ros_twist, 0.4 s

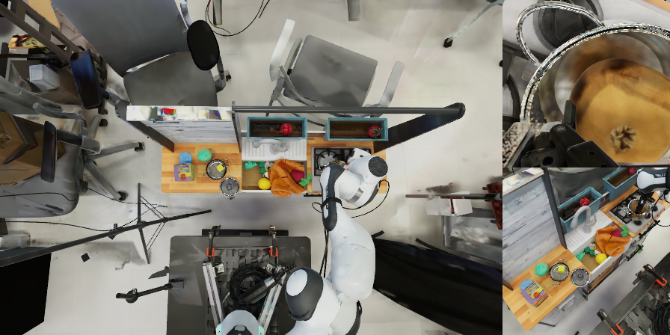R 628 -406 191, 0 4 -100, -41 91 4, 67. Camera 528 -16 1308, 10 0 -99, 4 -100 0

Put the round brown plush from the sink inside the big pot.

twist: {linear: {x: 0.000, y: 0.001, z: 0.000}, angular: {x: 0.01, y: -0.01, z: 0.00}}
gripper: {position: 0.083}
